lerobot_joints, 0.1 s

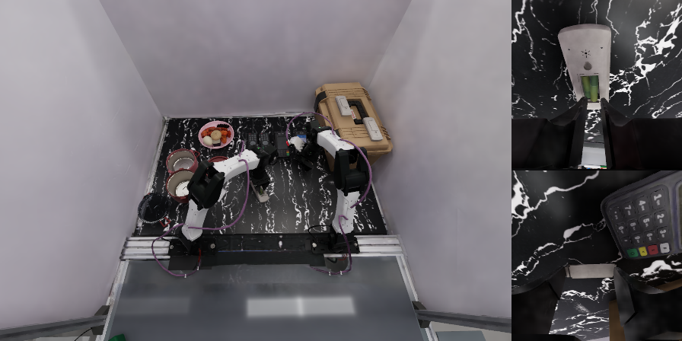R joints 9 118 89 -53 -10 -51, 395 -240 32, 10 17 -98, 88 -48 0, 61. L joints -46 120 95 -63 -3 -66, 253 8 45, 5 0 -100, 36 -93 2, 18. Camera -179 32 952, 50 0 -86, -1 -100 0
{"right_j1.pos": 9.3, "right_j2.pos": 118.1, "right_j3.pos": 89.4, "right_j4.pos": -53.5, "right_j5.pos": -10.0, "right_j6.pos": -50.7, "right_grip.pos": 66, "left_j1.pos": -46.0, "left_j2.pos": 119.9, "left_j3.pos": 94.6, "left_j4.pos": -63.3, "left_j5.pos": -2.6, "left_j6.pos": -66.4, "left_grip.pos": 20}

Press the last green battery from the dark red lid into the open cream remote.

{"right_j1.pos": 9.3, "right_j2.pos": 118.1, "right_j3.pos": 89.4, "right_j4.pos": -53.5, "right_j5.pos": -10.0, "right_j6.pos": -50.7, "right_grip.pos": 60, "left_j1.pos": -46.2, "left_j2.pos": 117.3, "left_j3.pos": 94.7, "left_j4.pos": -63.9, "left_j5.pos": -3.0, "left_j6.pos": -66.7, "left_grip.pos": 19}
